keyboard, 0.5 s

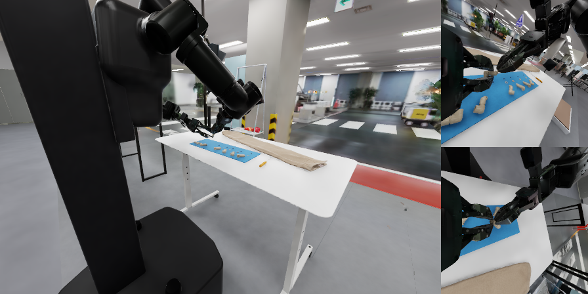R -39 264 1033, -46 77 45, 79 12 60, 12. L -60 283 1056, 88 42 -21, -47 79 -39, 15. Camera 361, 0 33 94, 100 0 0

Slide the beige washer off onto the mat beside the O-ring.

R> d1 r2 s2 x3 L> x15
